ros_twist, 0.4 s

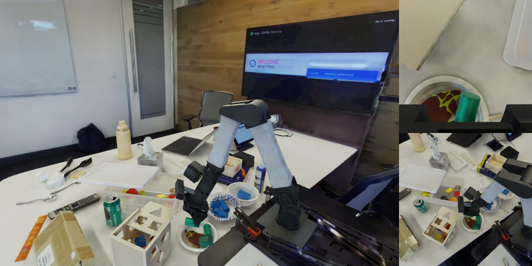R 294 114 49, 25 35 -90, 81 -58 0, 30. Camera -168 566 649, 68 -66 -33, -69 -73 3

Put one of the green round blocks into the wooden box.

twist: {linear: {x: 0.057, y: -0.051, z: 0.191}, angular: {x: 0.09, y: -0.21, z: -0.21}}
gripper: {position: 0.019}
